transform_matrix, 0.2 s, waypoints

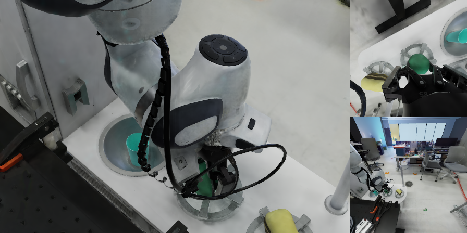R 563 -3 49, 0 0 -100, 36 93 0, 59. Camera 160 -316 885, 44 44 -79, 71 -70 0
matrix: -0.935 0.356 -0.004 0.563 0.356 0.935 0.003 -0.003 0.005 0.002 -1.000 0.049; gripper: 0.059

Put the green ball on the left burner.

matrix: -0.935 0.355 0.001 0.565 0.355 0.935 0.004 -0.003 0.001 0.004 -1.000 0.047; gripper: 0.019
